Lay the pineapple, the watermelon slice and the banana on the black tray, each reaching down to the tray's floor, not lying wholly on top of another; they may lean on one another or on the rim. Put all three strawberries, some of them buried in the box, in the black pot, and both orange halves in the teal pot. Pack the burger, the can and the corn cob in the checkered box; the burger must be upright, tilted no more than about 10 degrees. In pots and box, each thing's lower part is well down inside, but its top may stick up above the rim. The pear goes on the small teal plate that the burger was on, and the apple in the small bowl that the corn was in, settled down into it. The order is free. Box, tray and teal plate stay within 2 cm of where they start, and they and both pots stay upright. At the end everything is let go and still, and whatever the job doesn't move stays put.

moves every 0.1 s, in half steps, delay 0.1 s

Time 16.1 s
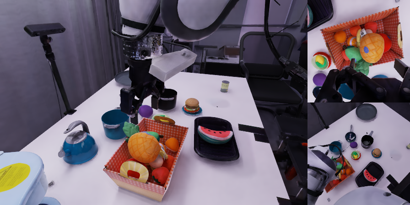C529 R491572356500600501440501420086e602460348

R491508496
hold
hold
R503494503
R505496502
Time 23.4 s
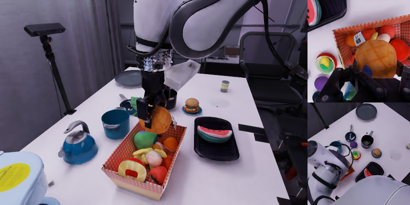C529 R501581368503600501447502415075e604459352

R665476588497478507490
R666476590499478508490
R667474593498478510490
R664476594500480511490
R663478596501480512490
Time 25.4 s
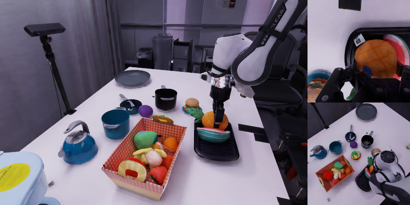C529 R561613405502600498478498403075e617456368

R497508507505498504490
R498506510505498504490
R498504510505498504490
R499504508505498504490
R499502508
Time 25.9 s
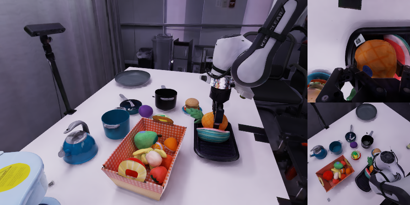C529 R561614405501600498478499402075e616457369

R499502506
R502500505
R503498503
R504498502
R504498502
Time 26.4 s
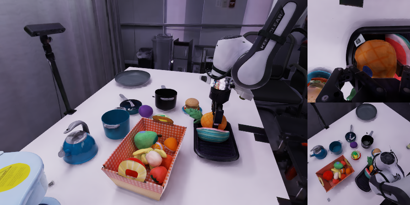C529 R561615406500600500479500402075e615457369

R504498502
R504496502
R504496502
R504496502500500500514
R504496500500500500511
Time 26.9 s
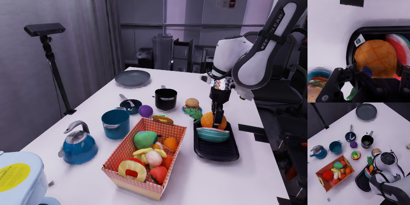C529 R561615406499600500479500402075e615457369

R504496500500500500511
R503496499
R500496496
R497496497
R497496497
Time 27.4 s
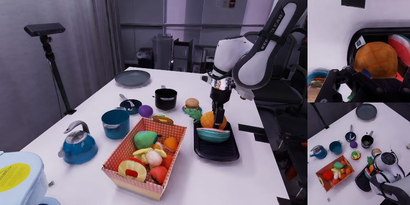C529 R561615406500600500479500402086e615457368

R497496497
R497496497
R497496497
R499496497
R498496499
R498496499
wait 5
R501484498
R501468498
R498436495498506499500
R497410492499510497500
R471398466497522497500
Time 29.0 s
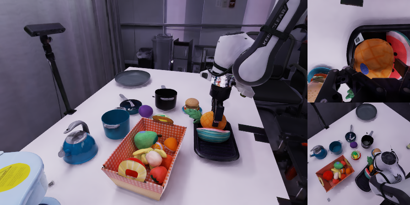C529 R560610406498600501478500402086e617455366

R447394442497532497500
R421408413497538497494
R401426397499542497494
R389442394500544496492
R385452399498546495500
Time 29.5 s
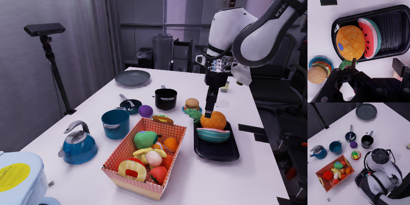C529 R547593393498600501460500408080e623447355

R384460407498546495493
R381464413498546495500
R378472416498546495494
R372484413499546493500
R370498412499546493493
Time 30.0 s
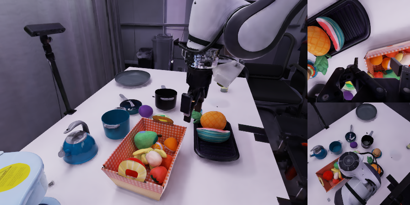C529 R526583372497600500437498422071e619448347

R370510414499544493500
R381520428501540492495
R394526442501536492500
R419528466503528493500
R438528488503520493500
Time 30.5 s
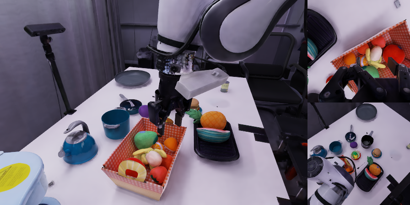C529 R507580352497600498421496439063e610453344

R460524506505514493500
R475520517506510492500
R484518521506506492500
R488516521508504492500
R490516522507504494500
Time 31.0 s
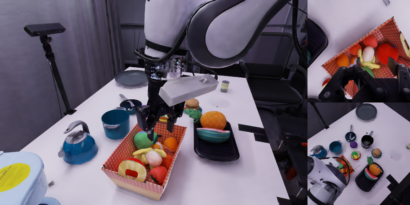C529 R501582349497600497417496444063e605456344

R490516522507504494500
R492516518504502495500
R493512510
R494506504
hold
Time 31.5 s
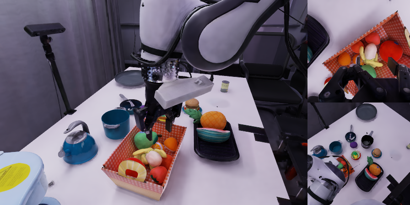C529 R500584352500600500416500445063e603458344

hold
R503496499
R504496500
R506498501
R504498500
R504498500
R504498500
R504498500
R504498500
R504498500
R504498500
R504498500
R504498500
R504498500
R504498500
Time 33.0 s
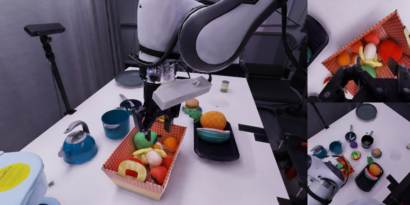C529 R500584352500600500416500445063e602458344

hold
hold
hold
hold
hold
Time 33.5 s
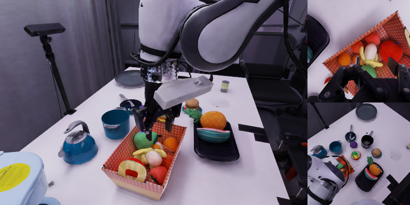C529 R500584352500600500416500445063e602458344

hold
R497516503
R496530505
R492560508
R485586509
R482604507
R480610506
R481600505
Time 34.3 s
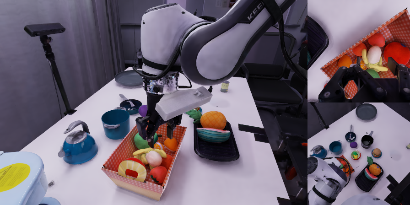C529 R502593353501600499416501446063e599461345

R479586502
R478576501
R475570502
R475558502
R474550504
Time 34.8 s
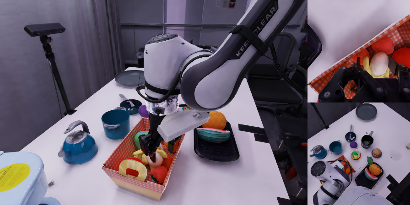C529 R503607353501600499416500446063e594467346

R474538504
R477528503
R477522503
R477520503
R477518503
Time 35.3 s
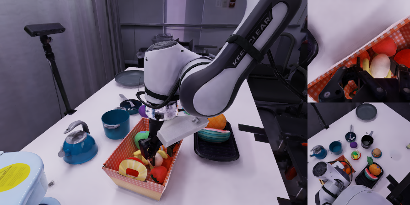C529 R503610353501600498416500446063e592470347

R477518503
R479514502504500502460
R486508502502500501460
R491502500502500501460
R494502499500502500460
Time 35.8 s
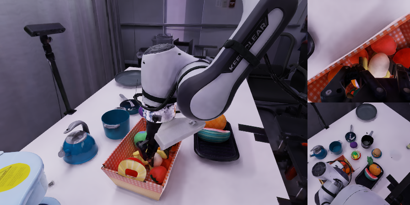C529 R500611354500600500417500445055e591471346

R494502499500502500460
R494502499500502500460
R496502500
hold
hold
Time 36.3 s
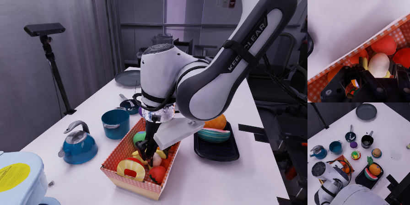C529 R500611354500600500417500445055e591471346

hold
hold
hold
hold
hold
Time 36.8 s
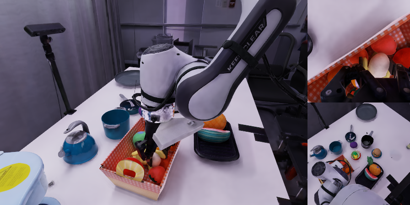C529 R499611354500600500416500445055e591471346

R502492495
R504482491
R506460487
R510440483
R517402486500494500490
R524368491500488500490
R556344503498482499490
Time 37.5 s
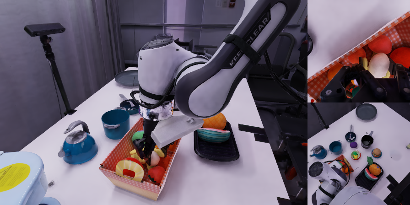C529 R498606352500600500416500445055e593469345

R588334513499476497490
R630356522497474497490
R660382529497472497490
R684416533495472498490
R698438532495472498490
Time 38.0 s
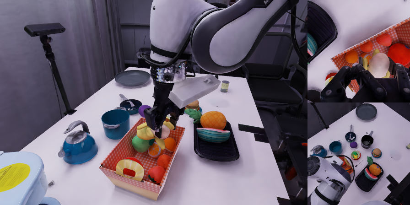C529 R508584358500600502424501435055e608454344

R707454532494470499490
R707460532495470502490
R702490532496470505490
R697516534497470507490
R663564526497470507490
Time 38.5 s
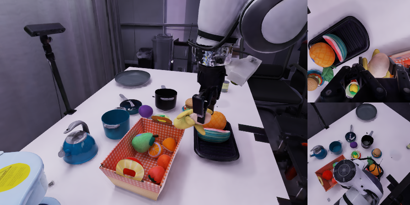C529 R540580367504600501436503423054e627443343

R632604517497470507490
R585616505497474507490
R552616497498478505490
R528596497498486504490
R515576500498490504490
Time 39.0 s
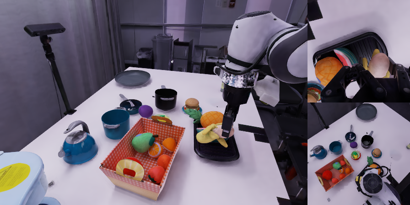C529 R558598370502600500448501414054e627444345

R512556503500494504490
R508544506500494504490
R506532507500494504490
R504526506501494503490
R505518504
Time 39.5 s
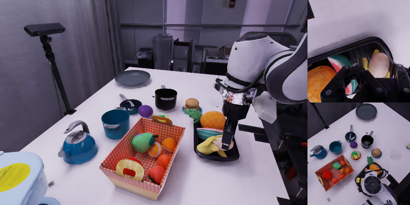C529 R560609369501600499450500414054e617449349

R505510504
R503504503
R503500503
R503498503
R504496502
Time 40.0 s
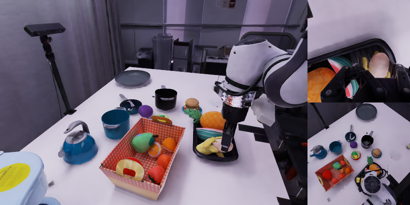C529 R560611370502600499450500413054e615450350

R504496502
R504496500
R506496501
R507496499
R505496498
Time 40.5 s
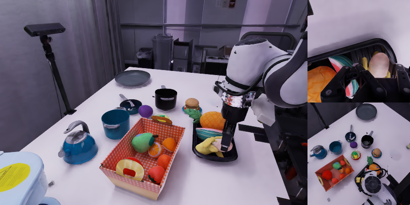C529 R559611370500600500452500413054e615450350

R505496498
R505496498
R503494499
R503494499
R503494499
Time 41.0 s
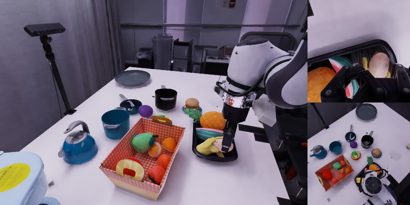C529 R560611370500600500452500412054e615450350

R500494500
R500496500
hold
hold
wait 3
R500500500500502500514
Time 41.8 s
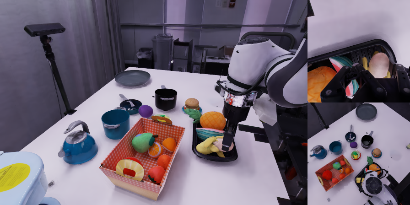C529 R560611370500600500452500412054e616450350

R500500500500502500513
R501500498500502500513
R501500498500502500507
hold
hold
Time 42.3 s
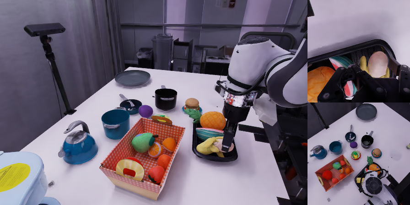C529 R560611370500600500452500412067e616450350

hold
hold
hold
hold
hold
hold
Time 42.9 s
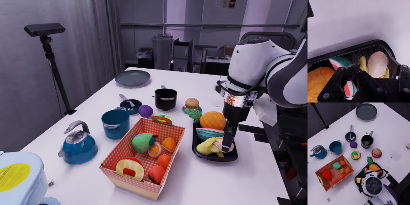C529 R560611370500600500451500413067e617449350

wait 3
R499482502
R499464502
R490430498498498499500
R482404492495494498500
R440398473491490496500
R396404459488486497500
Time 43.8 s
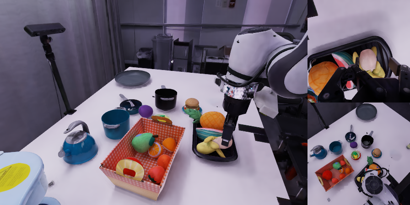C529 R558602370500600500451500413067e621446347

R359428449486484498500
R339454444485482495500
R332480444485482495494
R330500445483484495494
R333518448483484495492
